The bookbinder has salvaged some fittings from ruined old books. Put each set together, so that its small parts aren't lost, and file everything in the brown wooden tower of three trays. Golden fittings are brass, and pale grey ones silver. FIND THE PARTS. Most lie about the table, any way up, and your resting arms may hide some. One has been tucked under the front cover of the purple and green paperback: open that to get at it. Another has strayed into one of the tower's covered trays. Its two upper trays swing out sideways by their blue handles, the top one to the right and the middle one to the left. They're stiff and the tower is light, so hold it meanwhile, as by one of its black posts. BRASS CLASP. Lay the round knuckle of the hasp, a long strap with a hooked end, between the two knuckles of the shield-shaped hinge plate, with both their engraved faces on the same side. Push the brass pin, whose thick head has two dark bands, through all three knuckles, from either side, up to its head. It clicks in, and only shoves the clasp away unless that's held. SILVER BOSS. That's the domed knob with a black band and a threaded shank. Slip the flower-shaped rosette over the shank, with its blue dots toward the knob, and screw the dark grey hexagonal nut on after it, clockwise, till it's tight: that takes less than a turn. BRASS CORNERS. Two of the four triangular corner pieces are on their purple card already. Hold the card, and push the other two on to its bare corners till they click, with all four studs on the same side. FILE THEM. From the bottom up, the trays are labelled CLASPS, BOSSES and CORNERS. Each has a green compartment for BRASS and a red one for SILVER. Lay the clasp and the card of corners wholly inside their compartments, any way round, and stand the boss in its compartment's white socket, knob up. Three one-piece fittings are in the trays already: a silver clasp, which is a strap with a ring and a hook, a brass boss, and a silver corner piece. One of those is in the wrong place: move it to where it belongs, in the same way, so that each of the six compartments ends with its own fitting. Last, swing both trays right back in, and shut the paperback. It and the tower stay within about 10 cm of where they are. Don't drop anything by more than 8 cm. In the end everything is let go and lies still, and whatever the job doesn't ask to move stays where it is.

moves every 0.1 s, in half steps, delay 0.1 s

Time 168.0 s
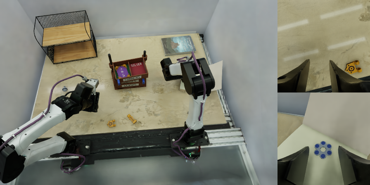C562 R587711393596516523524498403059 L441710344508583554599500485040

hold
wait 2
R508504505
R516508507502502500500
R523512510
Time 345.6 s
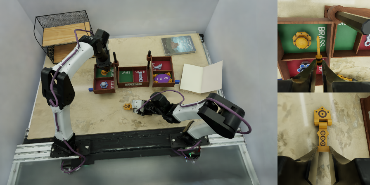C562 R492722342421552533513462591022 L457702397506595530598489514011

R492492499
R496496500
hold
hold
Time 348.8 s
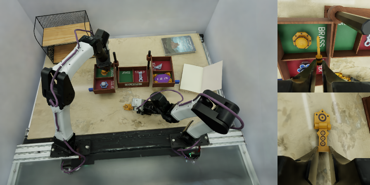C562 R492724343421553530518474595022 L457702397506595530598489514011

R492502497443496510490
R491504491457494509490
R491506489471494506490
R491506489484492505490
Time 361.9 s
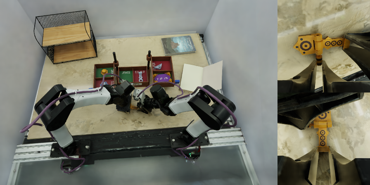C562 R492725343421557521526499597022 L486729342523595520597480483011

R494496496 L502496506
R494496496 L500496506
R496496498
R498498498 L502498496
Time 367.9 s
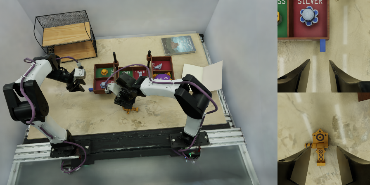C562 R476719346455588512523499597053 L428704364572569509511502401038

L511504491491500485500
L511504491491500485500
L511504491489498485500
L509504493491498487500
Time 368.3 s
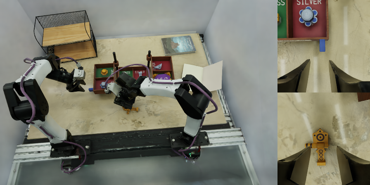C562 R476719346455589512523499597053 L428704363574567508510501401038

L506502494493498491500
L504498498
hold
hold
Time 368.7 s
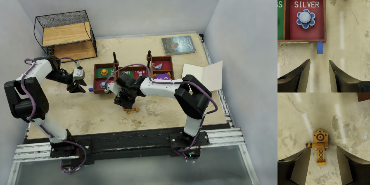C562 R476719346455589512523499597053 L429704363576564507511497401038

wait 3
R490514497
R482526495500498502500
R480528495
R482532499
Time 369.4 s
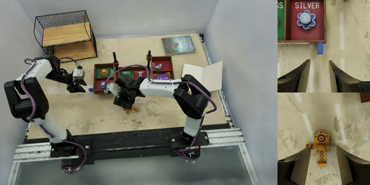C562 R475722345456589511522499598053 L429704363576564507511497401038

R486528501
R490528501
R494528500
R498530498
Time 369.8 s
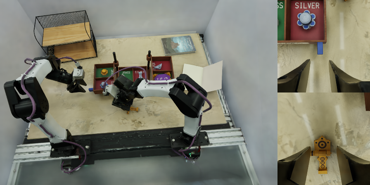C562 R472724346454588511522499598053 L429704363576564507511497401038

R502532496
R504532496
R506532496
R506528496
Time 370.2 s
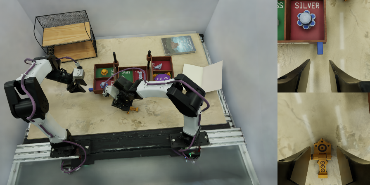C562 R472726346454588511522499598053 L429704363576564507511497401038

R506524496
R506520496
R506516496
R506516496
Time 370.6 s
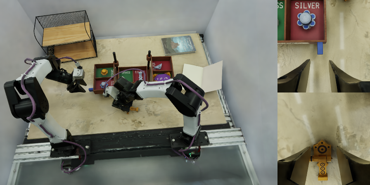C562 R472727346454588511522499598053 L429704363576564507511497401038

R506518496
R506516496
R504510498
hold
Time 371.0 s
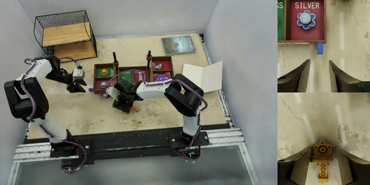C562 R473729345455588511522499597053 L429704363576564507511497401038

hold
hold
hold
R502500498500498498460
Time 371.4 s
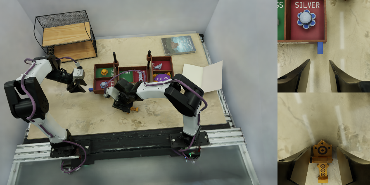C562 R473729345454588511522499597053 L429704363576565507511497401038

R502500498500498498460
R502500498500498498460
R502500498500498498466
R502500498500498498466
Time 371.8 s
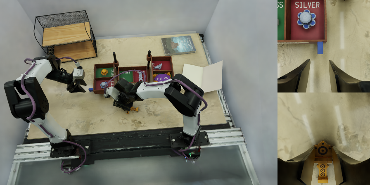C562 R473729346454588512522499597035 L429704363576565507511497401038

R502500498500498498466
R502466498500500498490
R502432502500502498490
R502386506502508498490
R495342516504512500490
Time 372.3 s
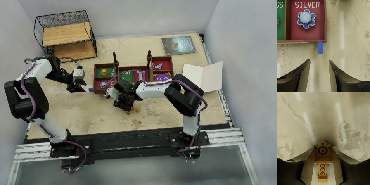C562 R475728344459591510522500597035 L429704363576565507511497401038

R489356517508510507490
R493350518508514507490
R509360513504516500490
R510360527504522498490
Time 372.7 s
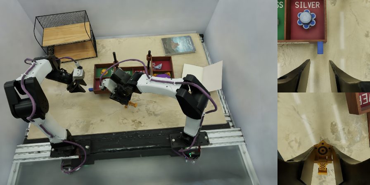C562 R472709347458590514527497596035 L429704363576565507511497401038

R503352544508528505490
R503382564510532507490
R508416579510536507490
R512452581508534505490
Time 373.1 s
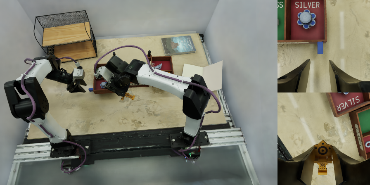C562 R469689354456587523536494593035 L429704363576565507511497401038

R509478593508534507490
R501488598509534511490
R494484608515536515490
R487474595517530517490
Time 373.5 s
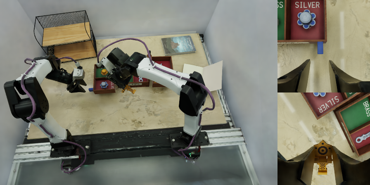C562 R472692365461588529549493587035 L429704363576565507511497401038

R485464601518530521490
R486460609518532523490
R489460624520536524490
R492464608518530521490
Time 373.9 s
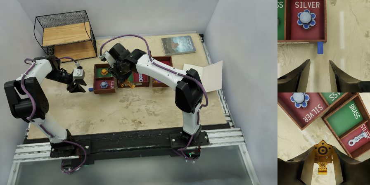C562 R471692377462585537559491580035 L429704363576565507511497401038

R498466606517532519490
R502464606517532521490
R505460621518538521490
R506460605517532519490
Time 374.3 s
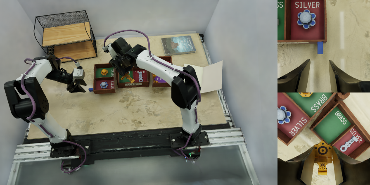C562 R472693389464582544569492572035 L429704363576565507511497401038

R505474599518536521490
R500486588520536524490
R496490582520536524490
R497506568518534521490
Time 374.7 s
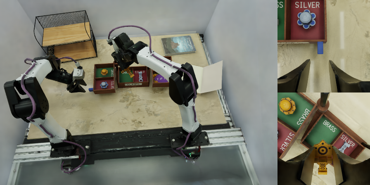C562 R473693399466578553579493561035 L429704363576565507511497401038

R498518554517530519490
R495518542515526517490
R491508537517522517490
R487494537517520517490
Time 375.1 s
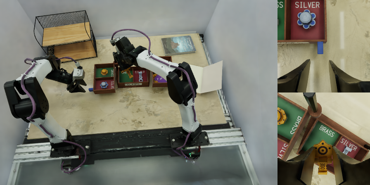C562 R474700402469576558585494553035 L429704363576565507511497401038

R489492535517518517490
R490490531515516515490
R490494529515516515490
R488494527515514515490
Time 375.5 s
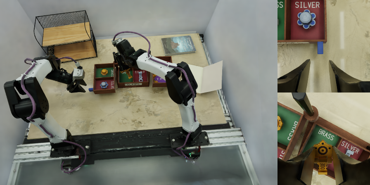C562 R474702404470573561588496548035 L429704363576565507511497401038

R488490525513512513490
R488484521513510511490
R488478521511508511490
R490478521511508509490
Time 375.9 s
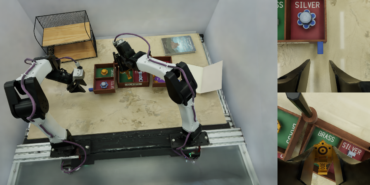C562 R473703405470571563589497545035 L429704363576565507511497401038

R493480520509506509490
R493480520510506507490
R493482518510504507490
R495486512506504504490
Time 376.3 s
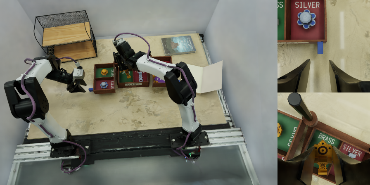C562 R473702406470569566590498543035 L429704363576565507511497401038

R497490508
R500496504
hold
hold
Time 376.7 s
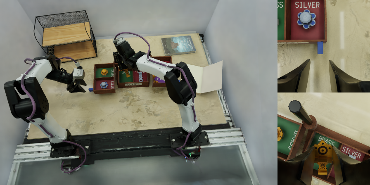C562 R473701407470568567591498542035 L429704363576565507511497401038

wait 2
R500520496
R501542490
R501562490
R503580488
R500572498
R497562508
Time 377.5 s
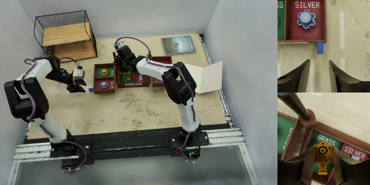C562 R473710406471569567591498542035 L429704363576565507511497401038

R497538508
R497532508
R502530506
R502534506
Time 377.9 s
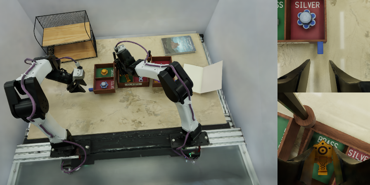C562 R472714408470567568591498542035 L429704363576565507511497401038

R506540502
R508540499
R510536497
R508532497
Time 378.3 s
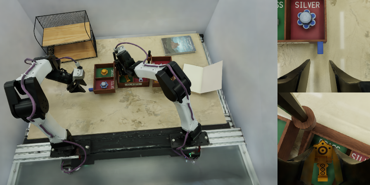C562 R471718409470567568591499542035 L429704363576565507511497401038

R508532497
R508532497
R510528495
R512522495
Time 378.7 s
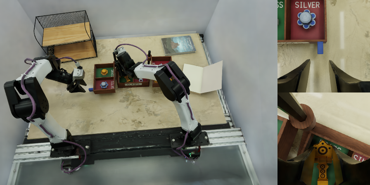C562 R471720409469567568591499542035 L429704363576565507511497401038

R512518495
R510516495
R510516495
R508514495
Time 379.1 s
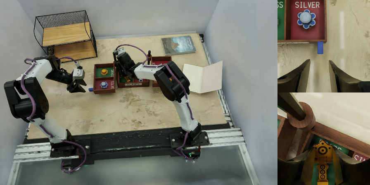C562 R471721408470567568591498542035 L429704363576565507511497401038

R506510496
R502506496
hold
hold
